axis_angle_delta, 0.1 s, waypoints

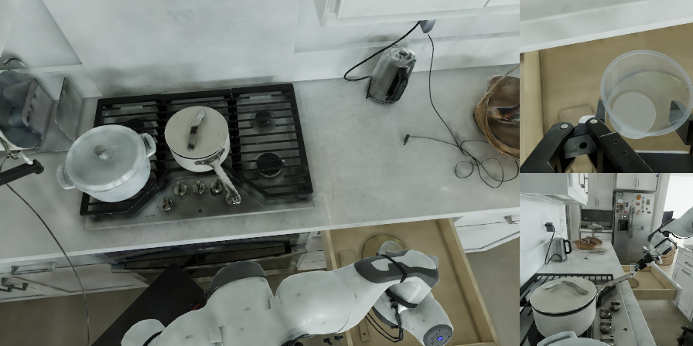R 644 -292 -14, 56 40 -73, 55 -84 -4, 62. Camera 195 -135 1050, 35 29 -89, 64 -77 0

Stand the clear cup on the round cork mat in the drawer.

position: 3.1 -1.6 -4.1; rotation: -0.34 -0.76 0.56 2.8; gripper: 6.2
